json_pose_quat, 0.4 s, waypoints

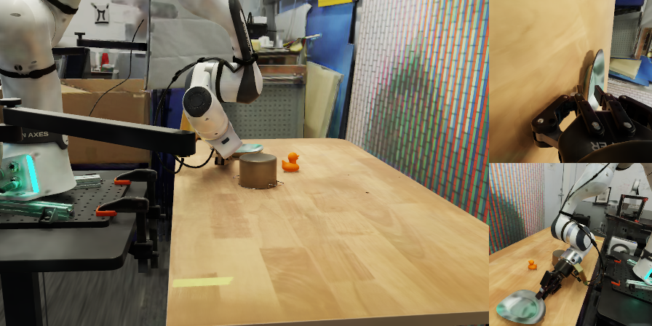R 403 396 23, 22 82 -53, 14 51 85, 24. Camera 384 -1047 339, 4 97 -23, 100 -4 1
{"arm": {"position": [0.403, 0.396, 0.023], "rotation": [0.063, 0.114, 0.867, 0.480], "gripper": 0.024}}

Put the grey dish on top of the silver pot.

{"arm": {"position": [0.404, 0.406, 0.025], "gripper": 0.025}}
